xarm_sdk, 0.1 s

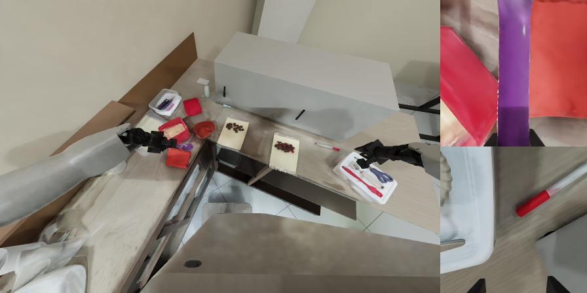R 432 -689 122, 43 -8 -90, 73 62 29, 36. L 448 352 157, 28 -17 -94, -95 10 -30, 17. Base. Camera 161 63 741, 43 1 -90, 1 -100 -1
right.set_servo_cartesian([432.2, -688.9, 122.0, 162.1, 19.0, 124.1])
right.set_gripper_position(336)
left.set_servo_cartesian([447.9, 352.0, 156.8, -162.1, -7.6, -98.5])
left.set_gripper_position(162)
base.move(0.0, 0.0, 0.0)

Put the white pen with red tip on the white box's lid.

right.set_servo_cartesian([440.0, -680.7, 122.5, 162.2, 17.2, 117.8])
right.set_gripper_position(340)
left.set_servo_cartesian([473.9, 338.2, 163.3, -161.2, -6.7, -100.1])
left.set_gripper_position(0)
